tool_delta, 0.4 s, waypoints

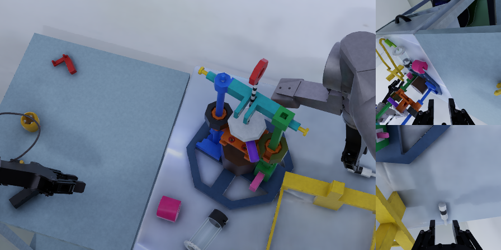R 296 973 371, 23 96 -14, 49 1 87, 29. L -189 944 313, 77 64 6, -56 61 56, 24. Camera 1031, 0 91 41, 100 0 0

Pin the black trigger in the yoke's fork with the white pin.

R500500500500500500501 L559585419462517538501
